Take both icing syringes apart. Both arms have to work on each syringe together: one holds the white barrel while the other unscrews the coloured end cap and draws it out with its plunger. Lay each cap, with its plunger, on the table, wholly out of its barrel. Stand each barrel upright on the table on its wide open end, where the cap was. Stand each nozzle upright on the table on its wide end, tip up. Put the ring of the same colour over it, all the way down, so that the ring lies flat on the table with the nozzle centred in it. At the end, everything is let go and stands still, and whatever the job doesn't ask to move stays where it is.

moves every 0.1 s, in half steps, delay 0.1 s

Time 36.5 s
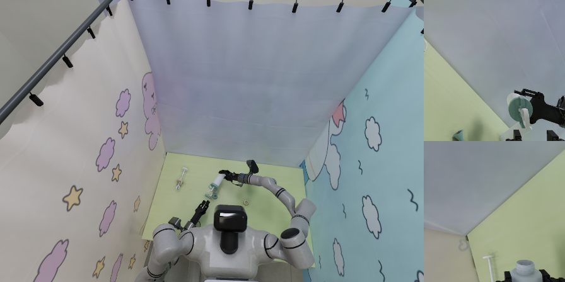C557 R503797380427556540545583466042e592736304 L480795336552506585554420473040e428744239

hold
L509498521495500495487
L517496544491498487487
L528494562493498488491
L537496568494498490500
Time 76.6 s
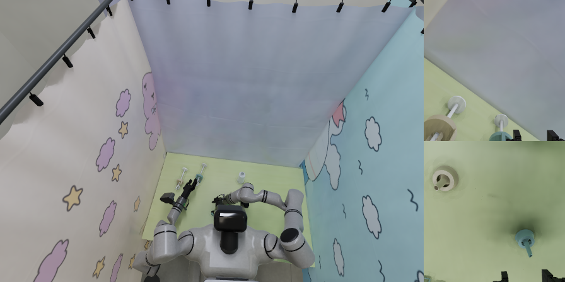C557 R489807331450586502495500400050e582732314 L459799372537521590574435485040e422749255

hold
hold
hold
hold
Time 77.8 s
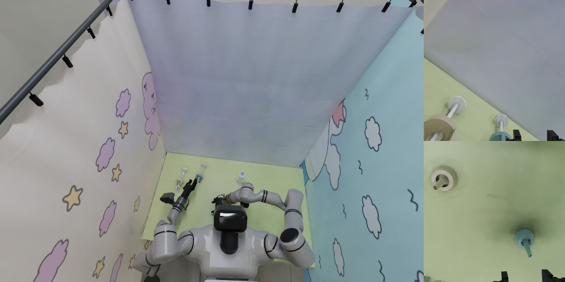C557 R489807331450587502495500400050e582732314 L459799372537521590574435485040e422749255

done
